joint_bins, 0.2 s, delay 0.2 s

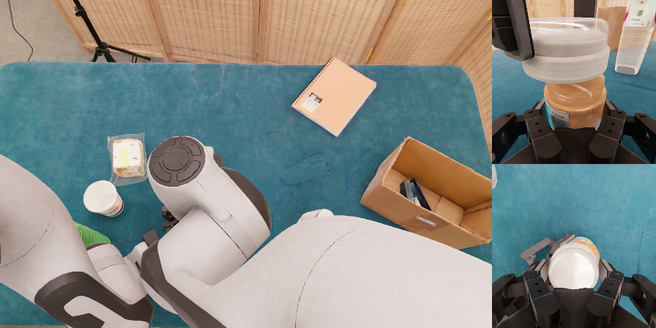R joints -5 13 43 -138 -16 148 -2, 388 64 119, 2 2 -100, 12 -99 -2, 67. L joints 2 30 -7 -158 -137 106 144, 383 53 28, 62 -72 -32, -76 -65 0, 67. Camera 232 -39 823, 38 4 -93, 10 -100 0

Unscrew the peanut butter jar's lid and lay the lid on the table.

128 128 128 128 128 129 128 82 128 128 128 128 128 128 128 82
